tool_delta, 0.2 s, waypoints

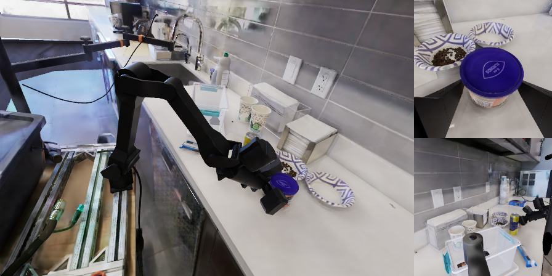R 256 441 417, 82 53 22, 25 1 -97, 75. Camera 494, 7 57 82, 99 -12 0

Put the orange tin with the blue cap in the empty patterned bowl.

R535509501496502502485
